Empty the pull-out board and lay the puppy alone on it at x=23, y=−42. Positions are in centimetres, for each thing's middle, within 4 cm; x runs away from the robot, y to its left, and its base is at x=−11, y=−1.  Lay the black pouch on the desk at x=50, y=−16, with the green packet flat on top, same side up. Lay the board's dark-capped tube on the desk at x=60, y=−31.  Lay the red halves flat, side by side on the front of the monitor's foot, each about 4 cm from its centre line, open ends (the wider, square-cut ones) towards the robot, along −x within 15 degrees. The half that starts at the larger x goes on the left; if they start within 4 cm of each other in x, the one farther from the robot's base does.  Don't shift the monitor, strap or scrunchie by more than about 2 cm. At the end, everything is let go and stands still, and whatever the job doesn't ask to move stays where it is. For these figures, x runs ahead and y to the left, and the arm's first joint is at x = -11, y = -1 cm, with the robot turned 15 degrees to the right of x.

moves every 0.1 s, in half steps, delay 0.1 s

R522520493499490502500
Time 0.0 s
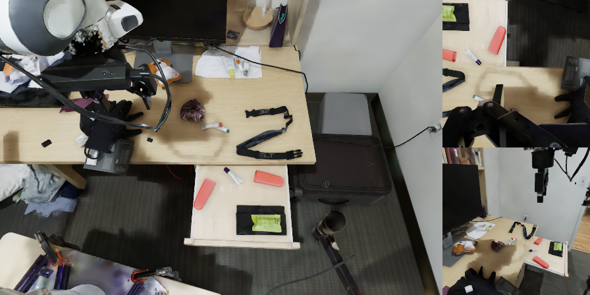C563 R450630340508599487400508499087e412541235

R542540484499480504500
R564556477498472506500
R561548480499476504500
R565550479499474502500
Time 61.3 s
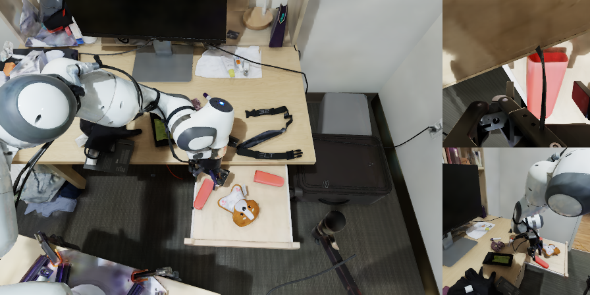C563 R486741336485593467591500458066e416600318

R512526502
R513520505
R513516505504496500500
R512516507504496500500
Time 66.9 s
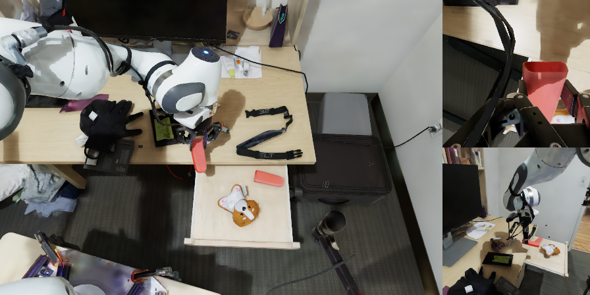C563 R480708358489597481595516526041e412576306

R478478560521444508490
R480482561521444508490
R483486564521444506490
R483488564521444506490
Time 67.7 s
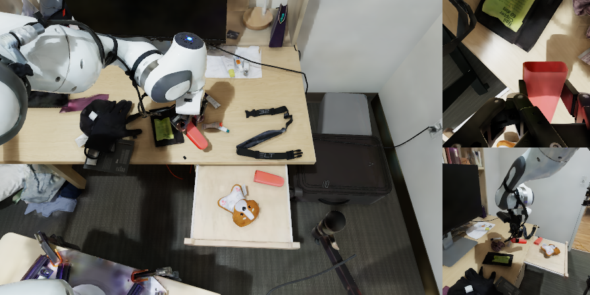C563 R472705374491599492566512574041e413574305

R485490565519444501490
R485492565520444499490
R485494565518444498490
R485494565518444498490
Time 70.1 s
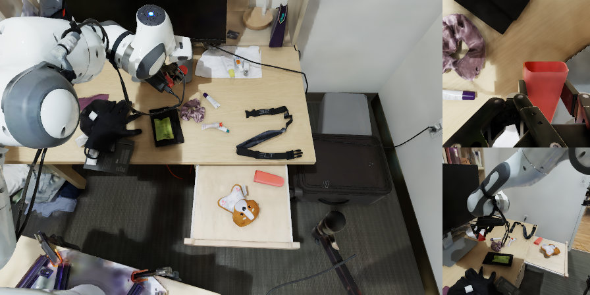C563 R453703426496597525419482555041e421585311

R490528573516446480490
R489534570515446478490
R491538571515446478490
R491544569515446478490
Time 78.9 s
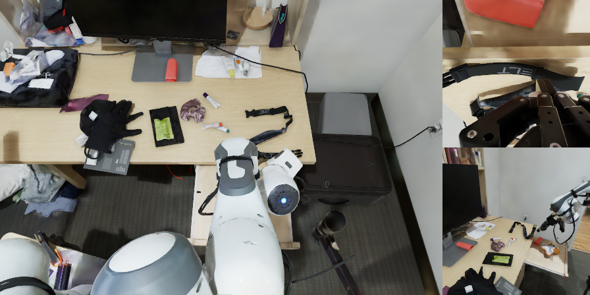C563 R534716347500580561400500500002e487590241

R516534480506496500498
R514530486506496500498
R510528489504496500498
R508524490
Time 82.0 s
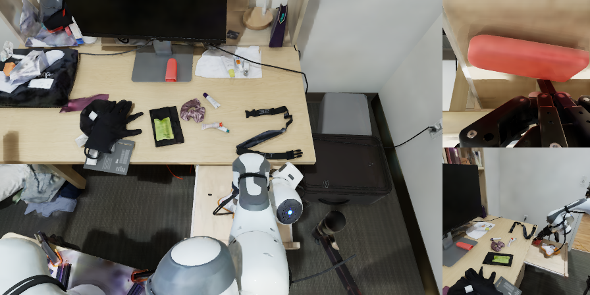C563 R539742353496577564400498496002e494616245

R518512504501506498498
R516508502501506498498
R516504491
R516502480
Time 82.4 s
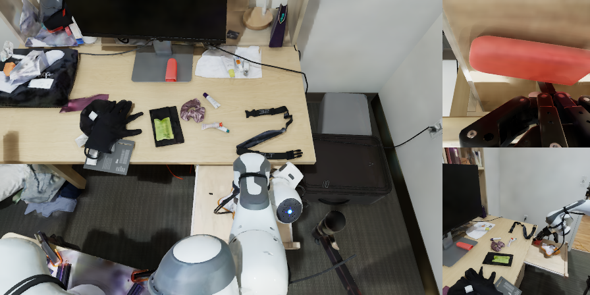C563 R540744354496577564400499496002e494619245

R516502470
R512500462
R509500459
R503498456
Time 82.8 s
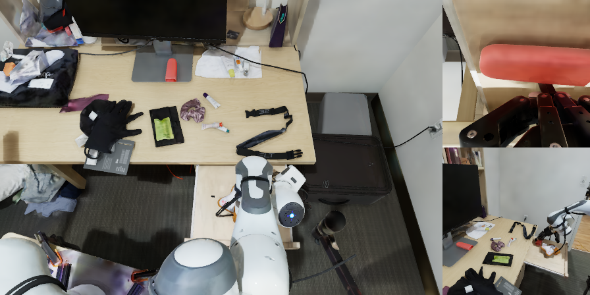C563 R543745351498577564400499498002e494619244

R497496456
R494494457
R492492469
R490490481
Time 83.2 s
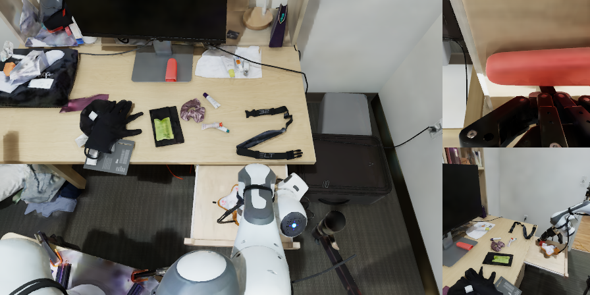C563 R544745345499577564400499498002e494619240

R489488494
R489488500
R490488505
R491488507
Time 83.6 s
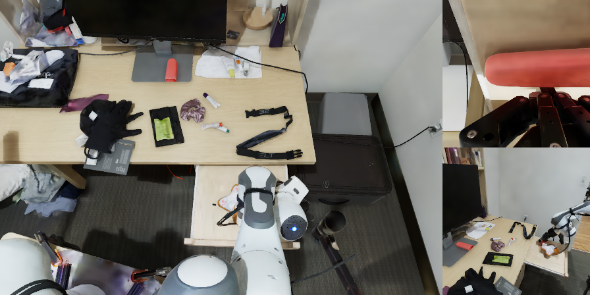C563 R544746343498577563400499498002e494619238

R493468489
R494450470
R494430453497506501498
R491414439492510504498
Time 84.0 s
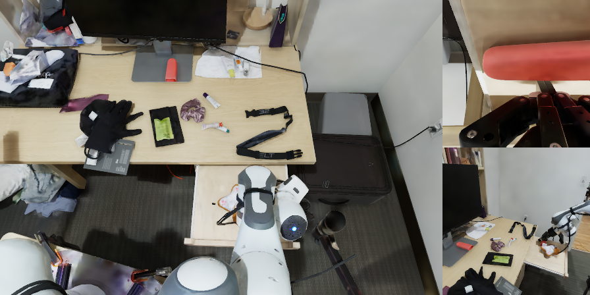C563 R544743343498576564400499498002e494617237

R486418446486522510540
R482428457479534516540
R477440470477544517540
R477450475472548517540
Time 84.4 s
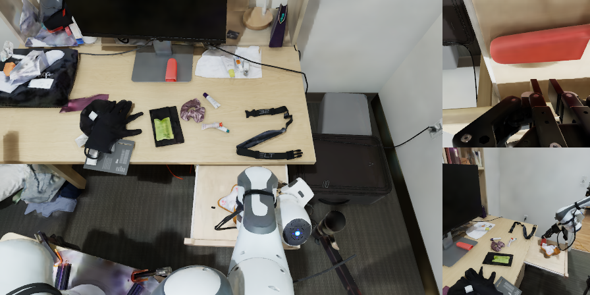C563 R544734338501578562400495508020e492607235

R480454478471552515540
R485454477472552513531
R486450475472554511521
R486450474475556510512
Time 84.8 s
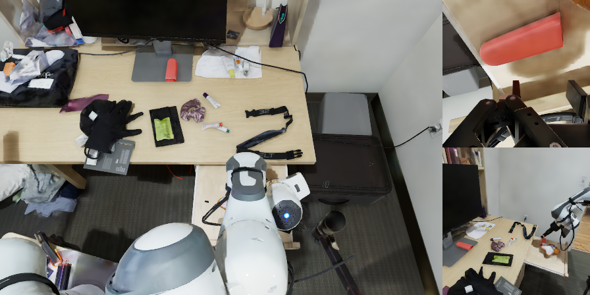C563 R541730337506585552406488531059e489594247

R483452472476558508500
R478452473478558507500
R472460472481558506500
R467464473482558504500
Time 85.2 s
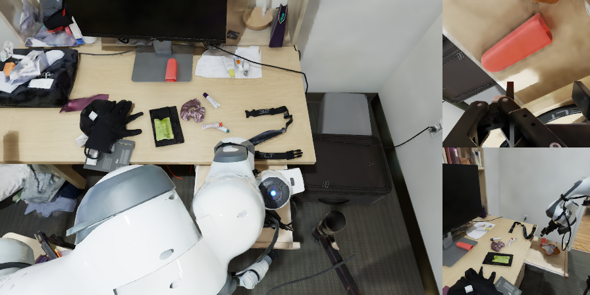C563 R539726336513591540417488554065e481584262

R466474470484560503500
R464482472485560501500
R467490475488560498500
R469498476488560498500
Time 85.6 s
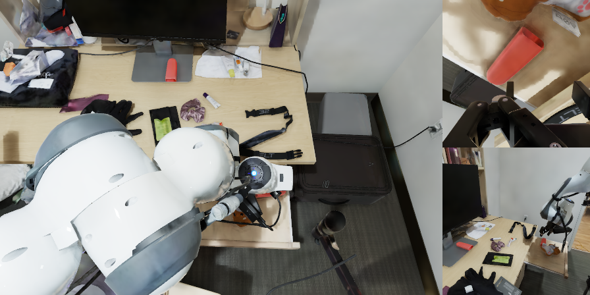C563 R535724334520594528434492575065e470578276

R479506477489560494500
R488514481489560494500
R499520487494548493500
R503528491497534497500
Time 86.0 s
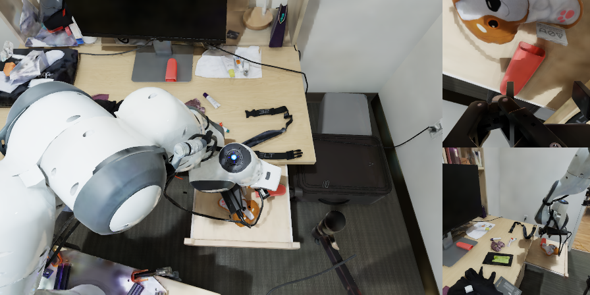C563 R532725333528595516456498590065e458578290

R510534491499524497500
R521532489501520498500
R522530491501518498500
R520528497501516498500
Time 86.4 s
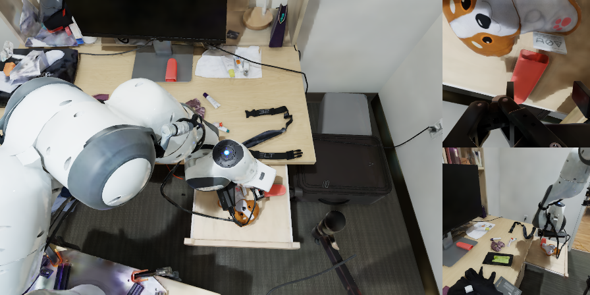C563 R531729332531594512465500594065e453581297

R515528501501514498500
R510526502501512498500
R508520503501512498500
R508514501501510498500
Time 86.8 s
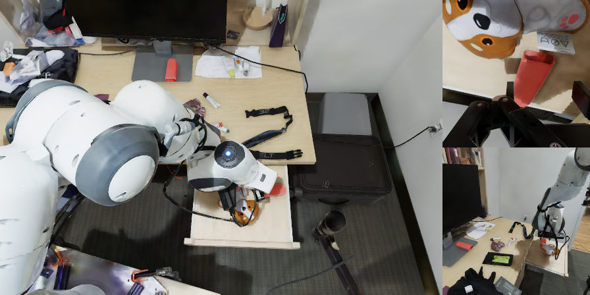C563 R533731332531594510468500595065e454584298

R508508501501508498500
R506506500500508500500
R505506498502508501500
R503508497502508501500
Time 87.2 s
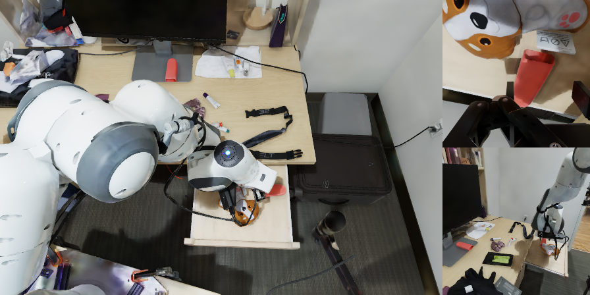C563 R533732332532594510469501595065e453585299

R501508498502506501500
R500508500
R499504502
hold
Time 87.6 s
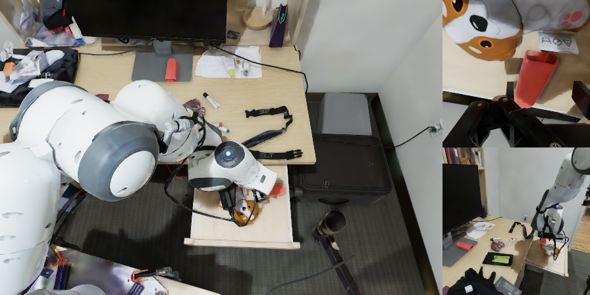C563 R534733332533594509472500596065e453586300

hold
hold
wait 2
R504506500500512500500
R510512502500524500500
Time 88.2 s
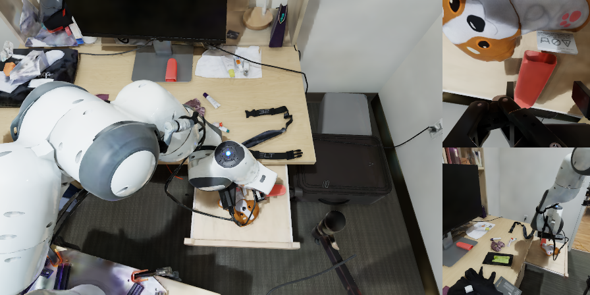C563 R534733332533594509473500596065e452587301

R515520501500534500500
R518526504498538499500
R526546505497528497500
R533564504497516497500
